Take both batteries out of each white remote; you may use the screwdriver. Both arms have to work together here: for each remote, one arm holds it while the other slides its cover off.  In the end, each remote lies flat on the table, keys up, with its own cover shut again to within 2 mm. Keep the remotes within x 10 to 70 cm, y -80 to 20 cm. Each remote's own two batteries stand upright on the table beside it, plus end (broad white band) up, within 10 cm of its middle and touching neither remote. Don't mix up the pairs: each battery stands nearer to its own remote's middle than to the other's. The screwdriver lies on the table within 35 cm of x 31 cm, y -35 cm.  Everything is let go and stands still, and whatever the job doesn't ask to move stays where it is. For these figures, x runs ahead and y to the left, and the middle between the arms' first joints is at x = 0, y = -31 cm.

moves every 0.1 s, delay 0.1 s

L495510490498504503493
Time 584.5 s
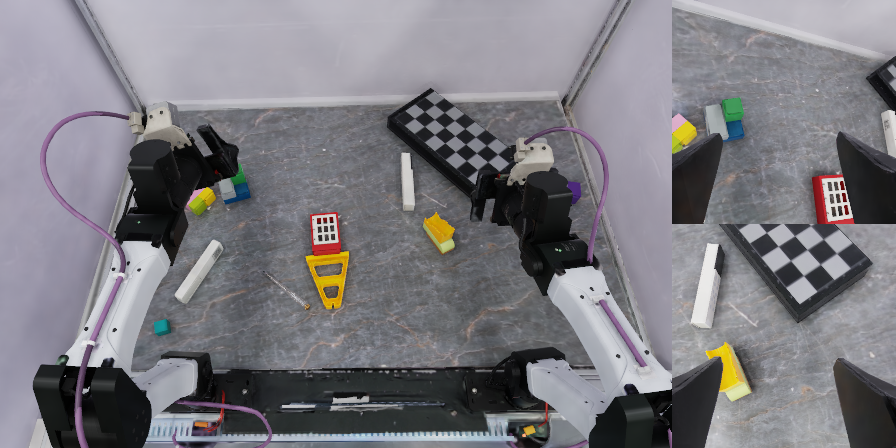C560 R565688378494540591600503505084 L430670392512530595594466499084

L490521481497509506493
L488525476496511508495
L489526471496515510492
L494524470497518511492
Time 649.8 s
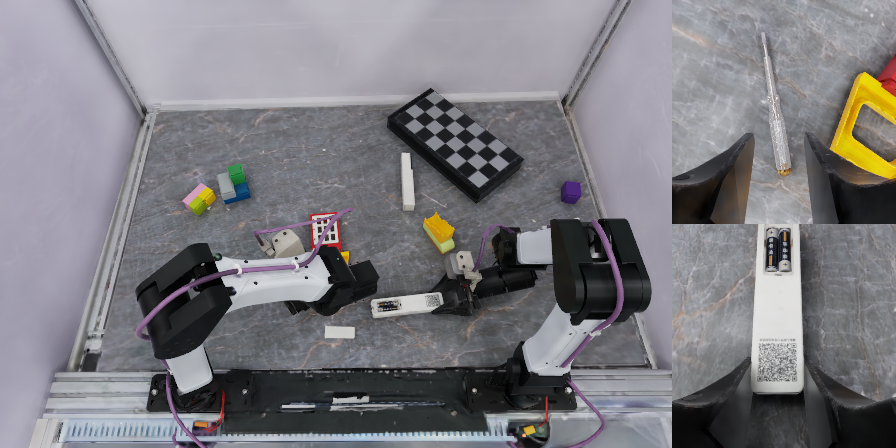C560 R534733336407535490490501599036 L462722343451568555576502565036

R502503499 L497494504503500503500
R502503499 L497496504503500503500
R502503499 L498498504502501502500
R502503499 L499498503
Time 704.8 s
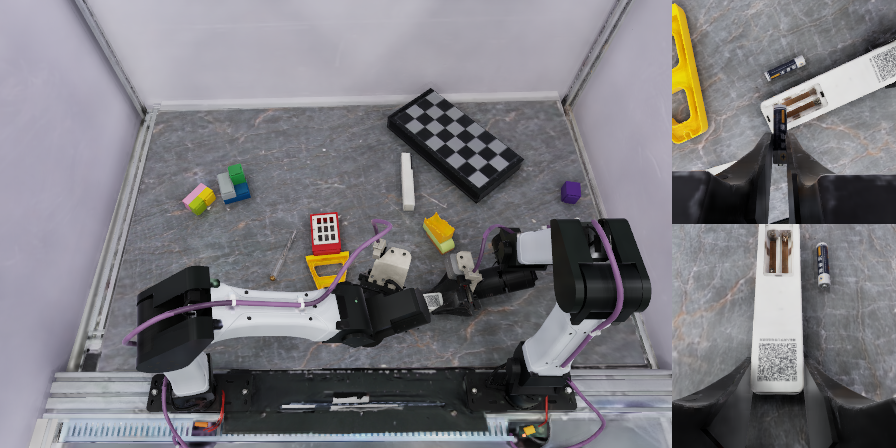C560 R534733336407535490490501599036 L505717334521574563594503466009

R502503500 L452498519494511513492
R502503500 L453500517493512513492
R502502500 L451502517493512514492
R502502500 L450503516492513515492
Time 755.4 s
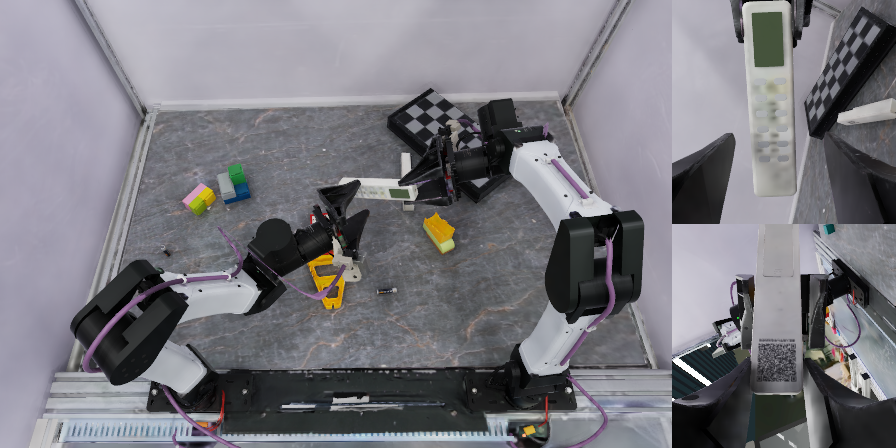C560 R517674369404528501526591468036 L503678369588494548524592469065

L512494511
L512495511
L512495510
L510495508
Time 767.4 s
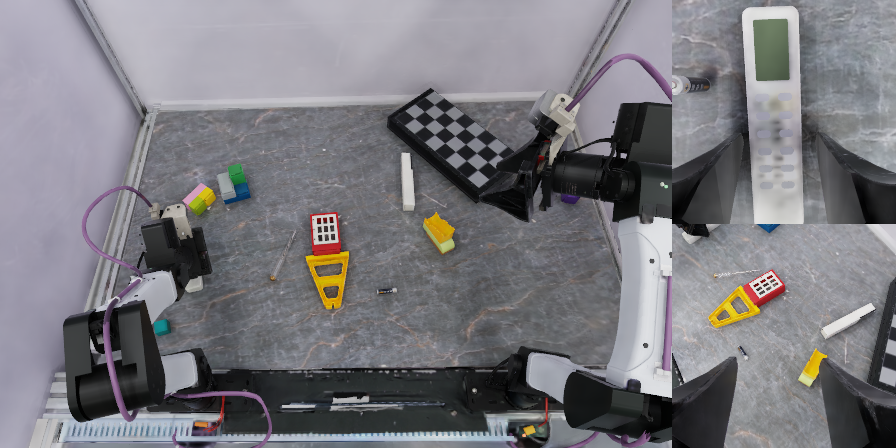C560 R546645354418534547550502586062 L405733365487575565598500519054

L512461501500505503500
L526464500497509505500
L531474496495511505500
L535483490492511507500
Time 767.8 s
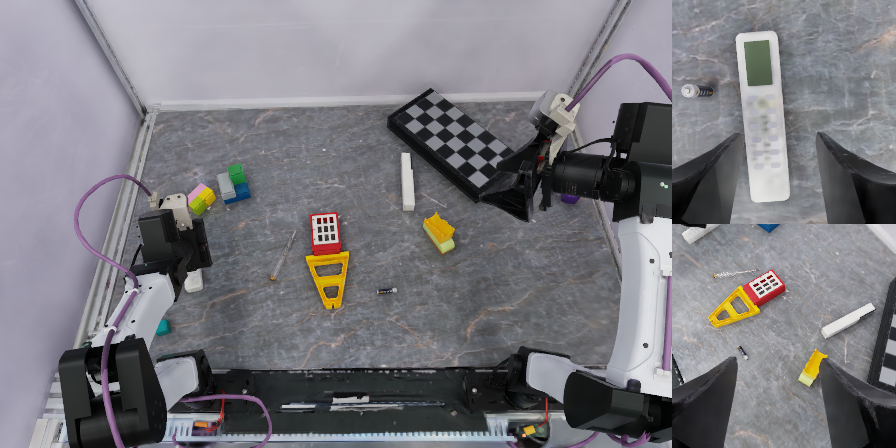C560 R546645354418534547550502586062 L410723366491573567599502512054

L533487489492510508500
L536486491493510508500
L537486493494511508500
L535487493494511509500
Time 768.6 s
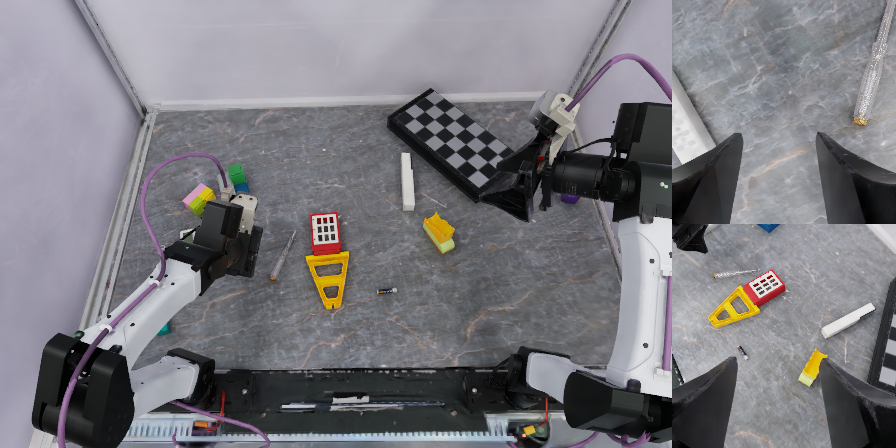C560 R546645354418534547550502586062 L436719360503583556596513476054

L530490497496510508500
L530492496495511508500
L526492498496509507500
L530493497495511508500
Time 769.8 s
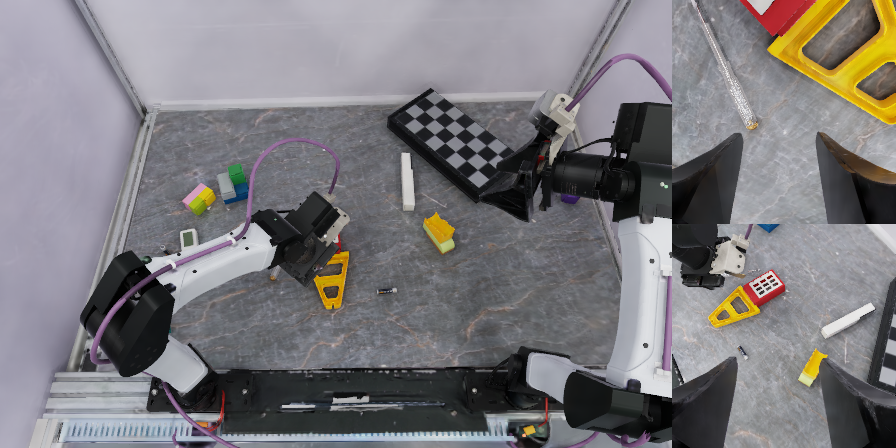C560 R546645354418534547550502586062 L468719355506593535572521434054

L531498494494516508500
L532498492493518508500
L527497494494515507500
L532500491493517507500
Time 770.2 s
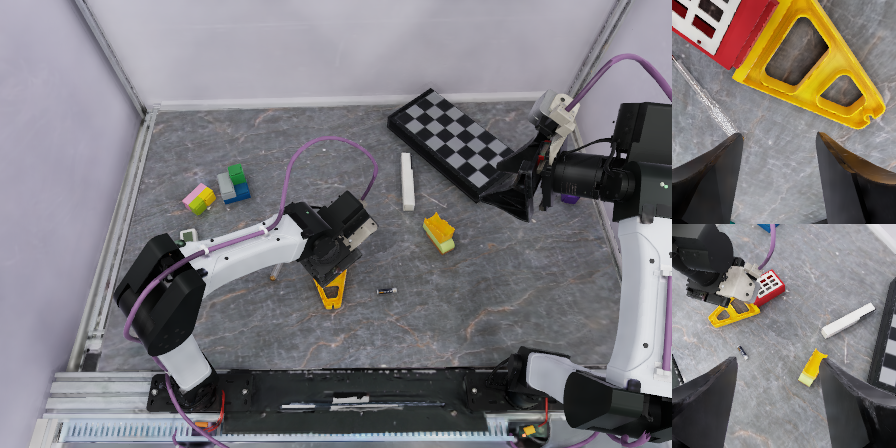C560 R546645354418534547550502586062 L479720354505596529559520422054

L531501489492518509500
L526499492494515508500
L531501490493517508491
L530502488492519509491
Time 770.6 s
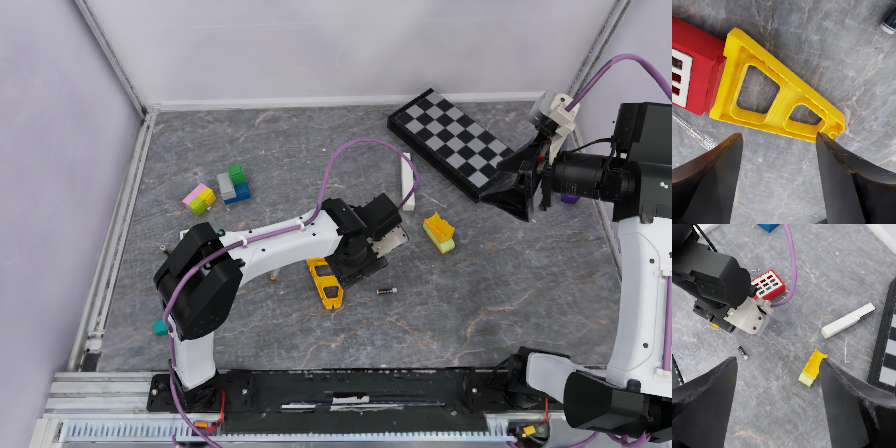C560 R546645354418534547550502586062 L490722353504598522545518413053

L525499492493515507493
L529503490492518508493
L527503487491519510494
L523501490493516509500
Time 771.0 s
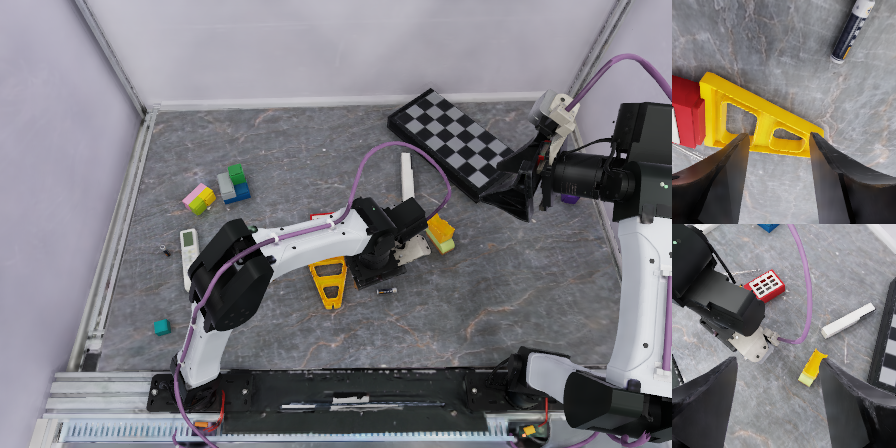C560 R546645354418534547550502586062 L499724351501599515530514406042

L524503487493517509494
L518502485492516510494
L521500488492516509495
L513500490494512507500
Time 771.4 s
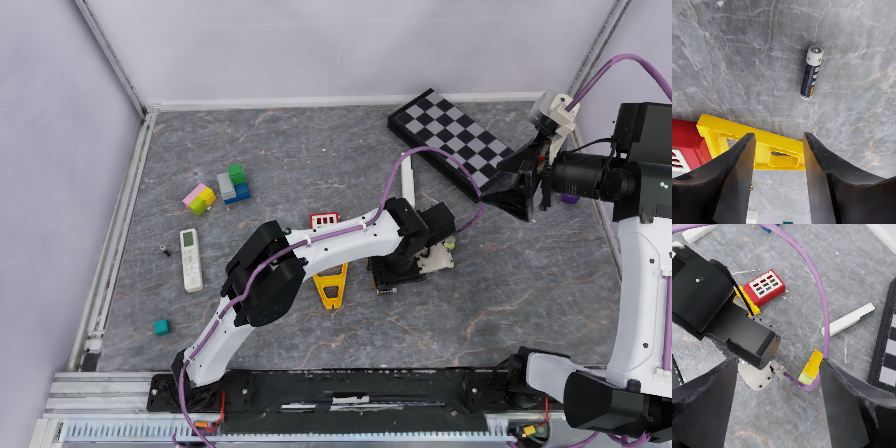C560 R546645354418534547550502586062 L512726350498600509513509401035

L507500488494511508494
L504498489495509508494
L508497491495509506495
L507499490495508506500
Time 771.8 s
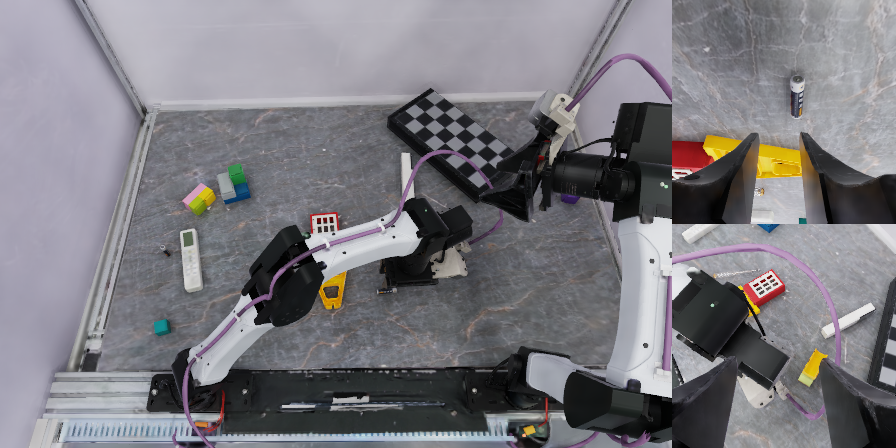C560 R546645354418534547550502586062 L516727349495600506505506400029

L503499489495508507500
L503498490496507506500
L502498490496507506500
L502498490496507506500
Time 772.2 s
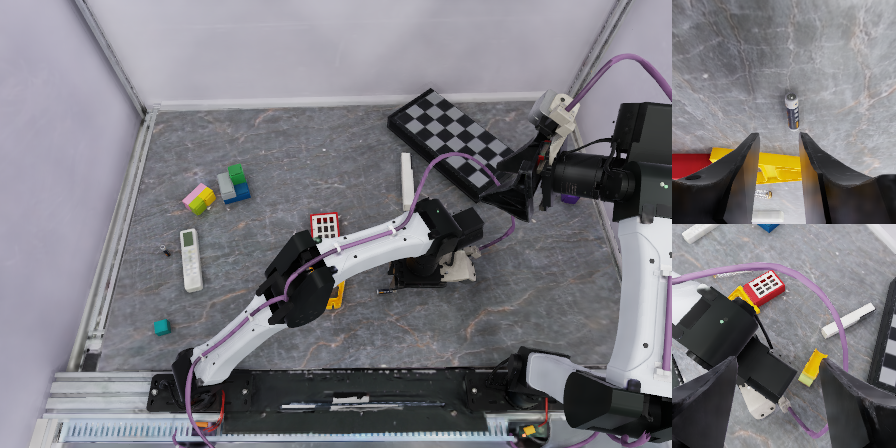C560 R546645354418534547550502586062 L519728348493600503498503400028

L501498491497505505500
L498498491497504505500
L494497491498503505500
L495496492498502504500
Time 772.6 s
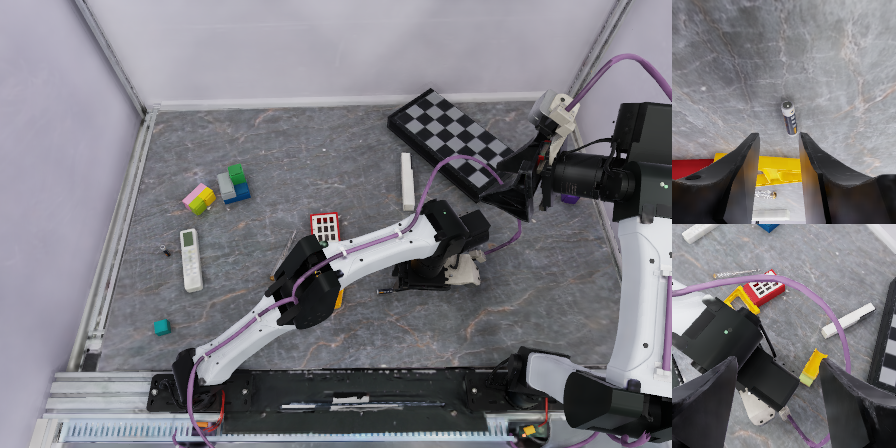C560 R546645354418534547550502586062 L521729348491600502495502400028

L496496493499502503500
L497496493499502503500
L497497494499502502500
L498498496
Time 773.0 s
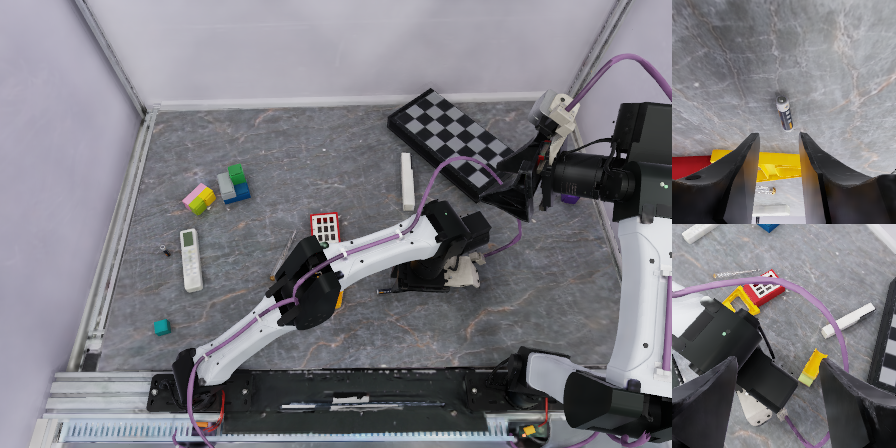C560 R546645354418534547550502586062 L520728346489599501494501400028

L498500499
hold
hold
hold
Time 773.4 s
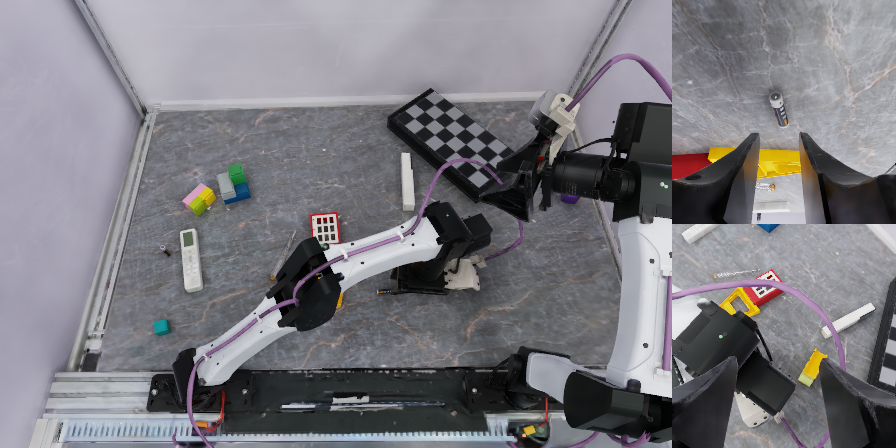C560 R546645354418534547550502586062 L520728345488599501493500400028

hold
L499508501500499501500
L498514501499500501500
L498518501499500502500
L498517501
L500516501
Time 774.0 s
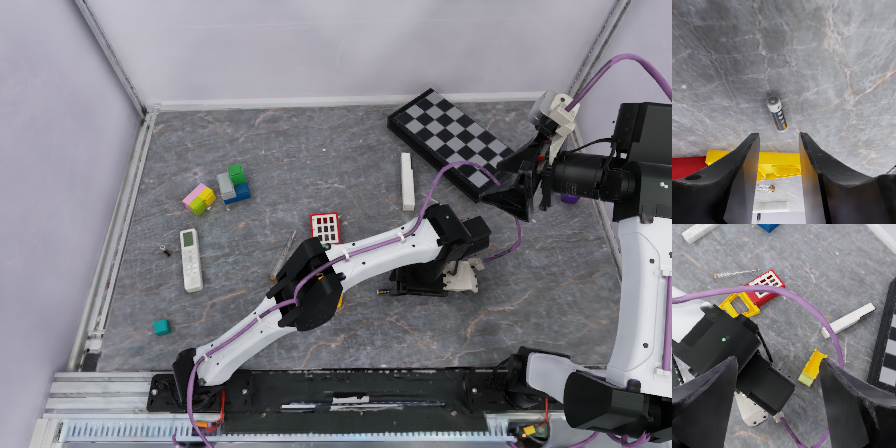C560 R546645354418534547550502586062 L519730345487599500492499400028

L500515502
L500515502
L501514502500499500500
L501513502
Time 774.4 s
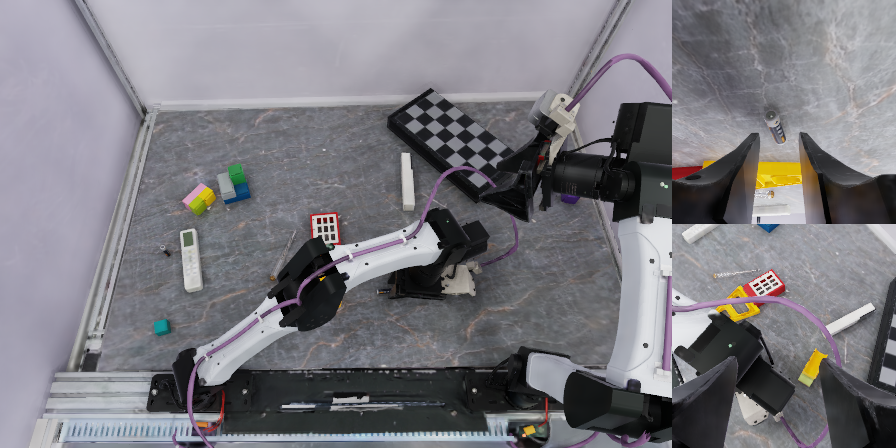C560 R546645354418534547550502586062 L519733345486599500492499400028

L500515502
L499513502
L499511501
L500507501
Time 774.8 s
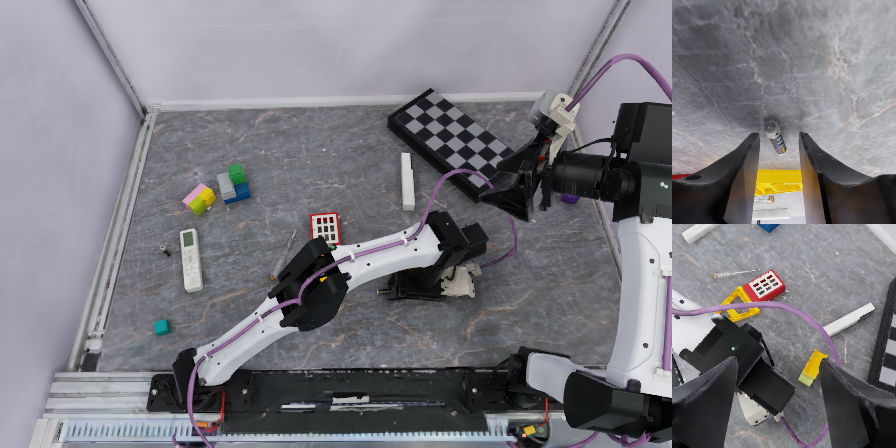C560 R546645354418534547550502586062 L519735345485599500492498400028

L500506501
L500506501
L499506501
L499505501
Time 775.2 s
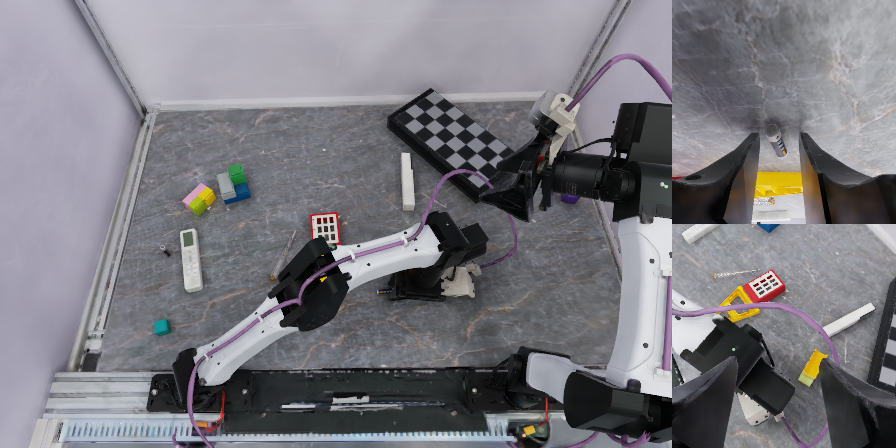C560 R546645354418534547550502586062 L519736345486599500492499400028

L499504501
hold
hold
L501501501500500500472
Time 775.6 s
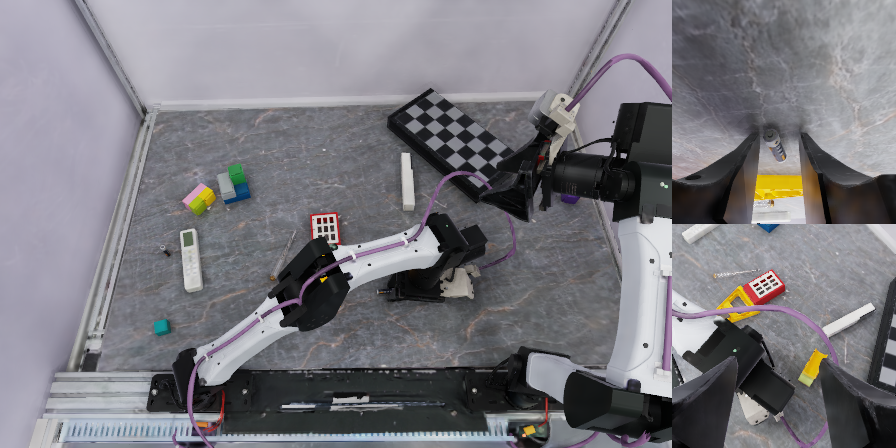C560 R546645354418534547550502586062 L519737345485599500492498400028

L501501501500500500472
L501501501500500500483
L501501502500500500492
L501501502500500500492
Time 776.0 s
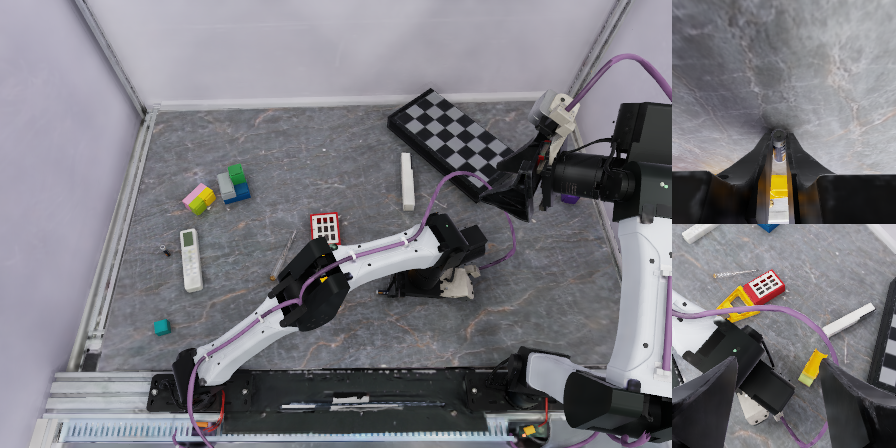C560 R546645354418534547550502586062 L519737345485599499492498400009

L501501502500500500492
L492481505503497499492
L483461509505495498492
L475451512509491496492
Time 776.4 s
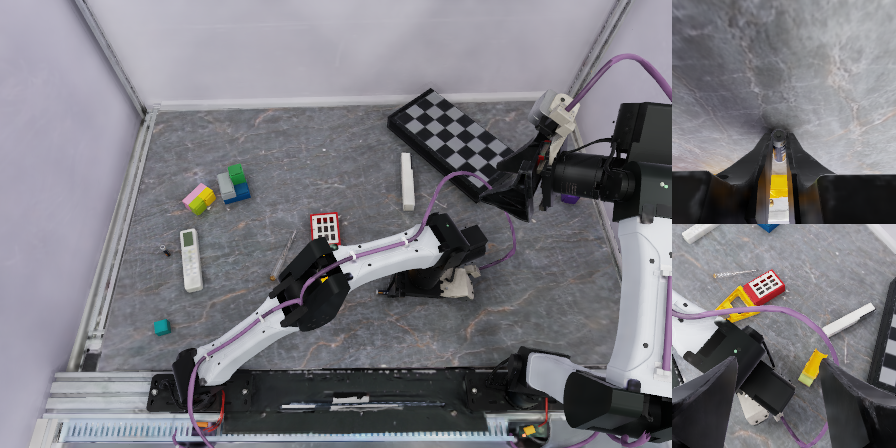C560 R546645354418534547550502586062 L518737345485599499492498400009

L470443516513488494492
L469443519518484490492
L470449521522482488492
L468464521524480488492
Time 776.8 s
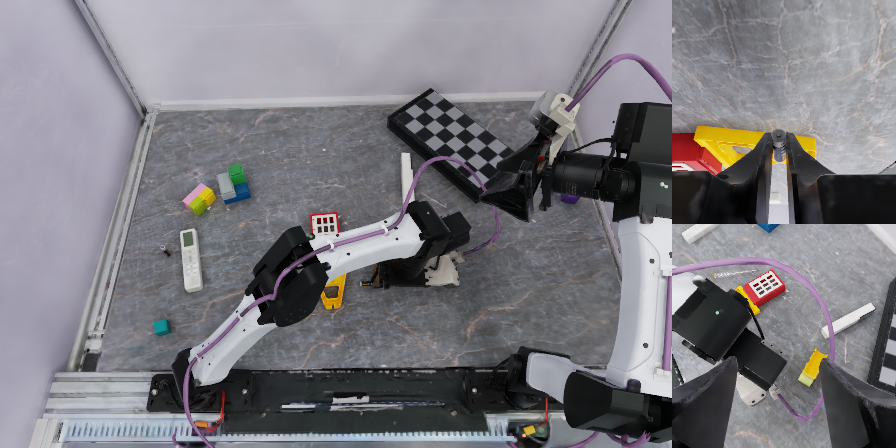C560 R546645354418534547550502586062 L508727347486599504501505400009

L468474524525479488492
L470481525525478487492
L472482526526477486492
L474481527527477485492
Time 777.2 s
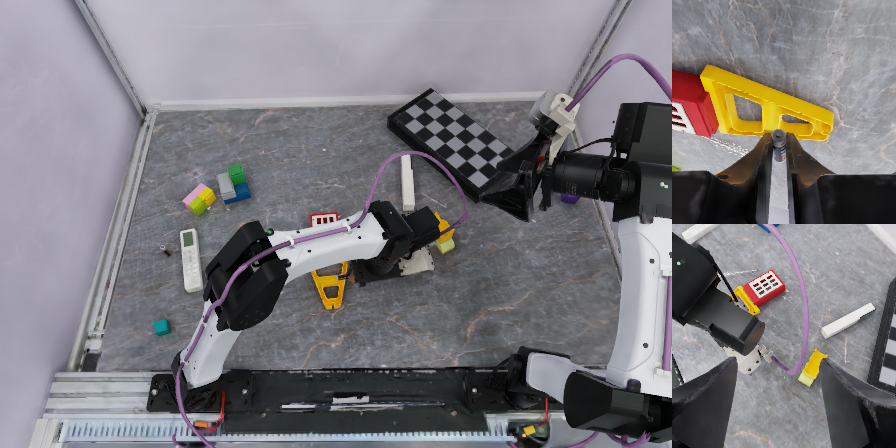C560 R546645354418534547550502586062 L496723351489598519519520404009

L475479527528477485492
L475479527528477485492
L474480527528477485492
L472480527528476485492
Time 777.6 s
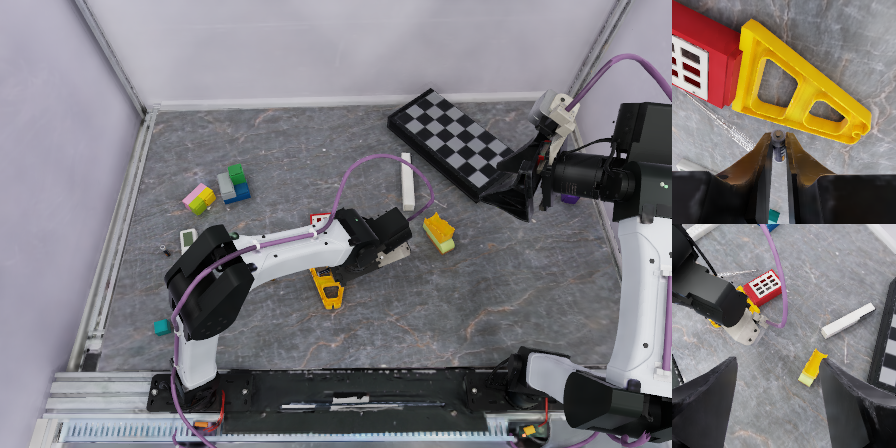C560 R546645354418534547550502586062 L485722355492593535538536414009

L471480526529476485492
L471479526529476486492
L470479526529476486492
L470479527529476486492
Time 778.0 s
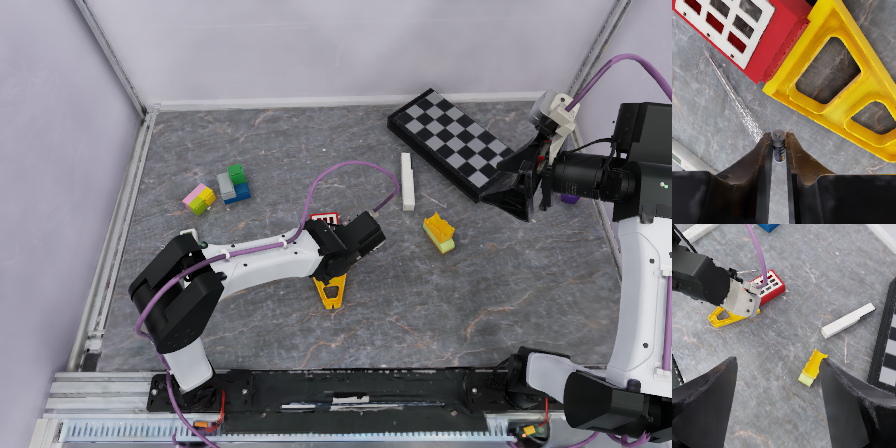C560 R546645354418534547550502586062 L475721359491585551555547431009

L468479527529476486492
L468479526529476486492
L468478526530476486492
L468478525530476486492
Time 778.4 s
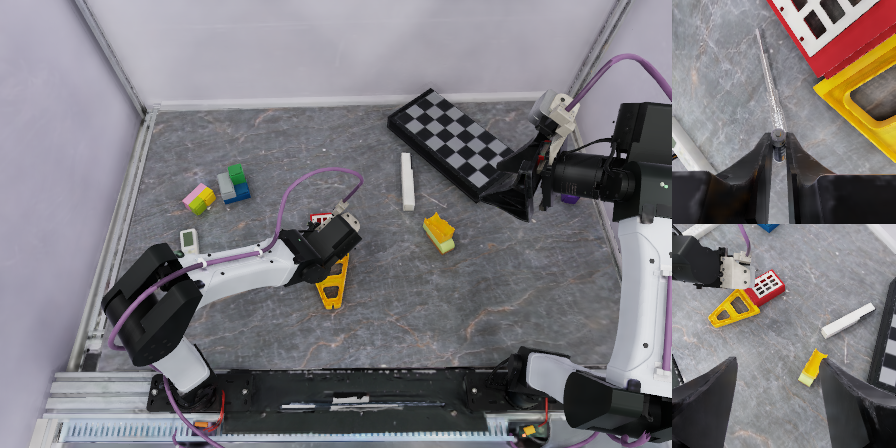C560 R546645354418534547550502586062 L463720364485574566572554456009

L467478525530476486492
L466477524530476486492
L466477524530476486492
L466476523531476486492
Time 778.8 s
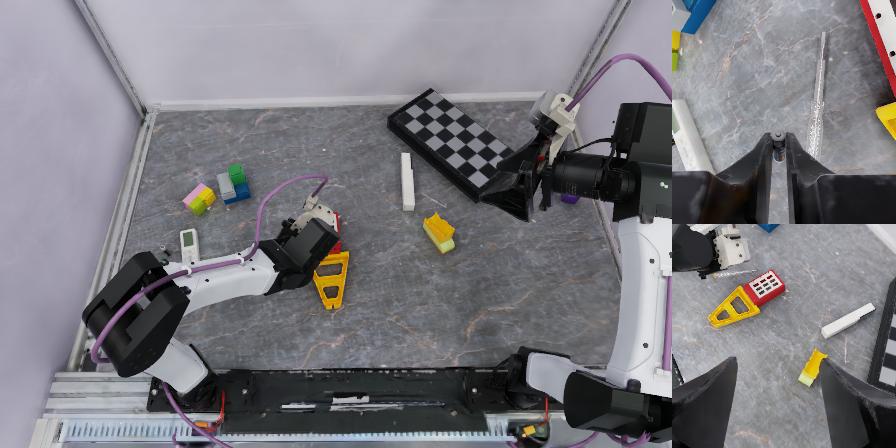C560 R546645354418534547550502586062 L454720368478563574581554477009

L466476523531476486492
L465476522531475486492
L464475521531475486492
L464474520532475486492
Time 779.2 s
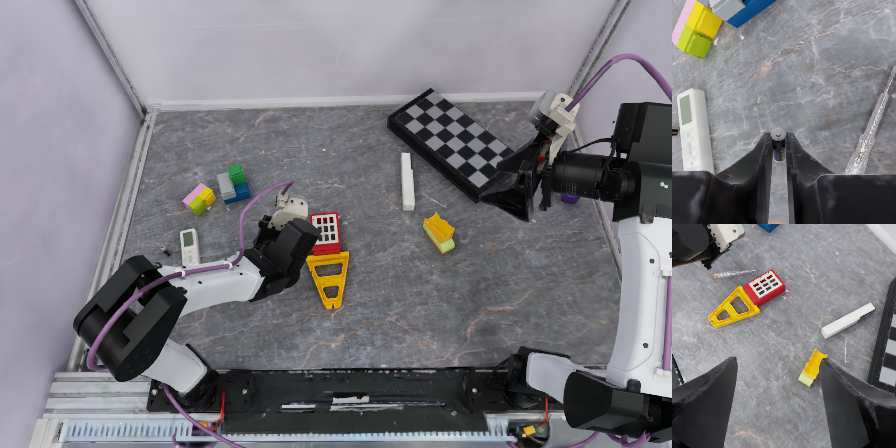C560 R546645354418534547550502586062 L443719372468550580587550504009

L463475519532476486492
L463476518531476486492
L463478518531476487492
L463480517530476487492
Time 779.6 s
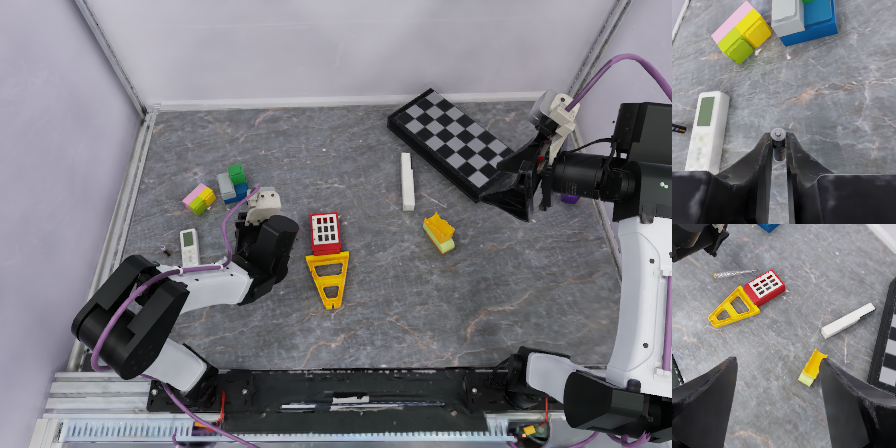C560 R546645354418534547550502586062 L433717377456536582587538530009

L463482515530476488492
L463484513530476487492
L465486512530476487492
L471494508527481489492
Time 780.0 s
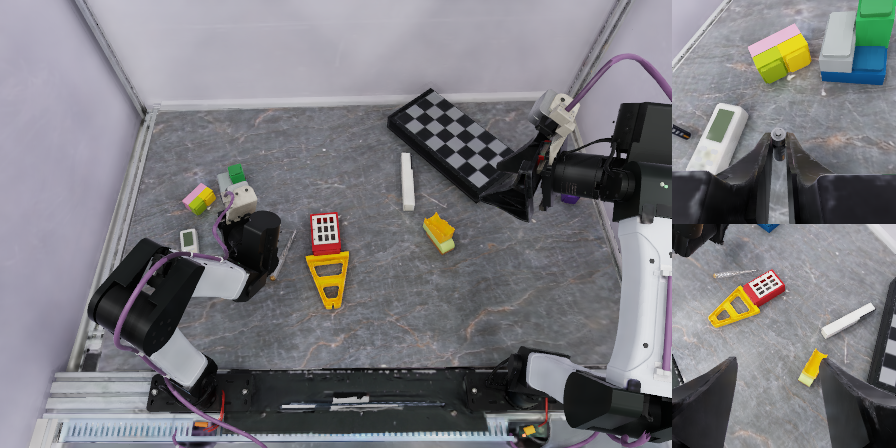C560 R546645354418534547550502586062 L421718381440524577580522556009

L478498505523485490492
L486497501519490492492
L491495501516493493492
L494494500514494494492
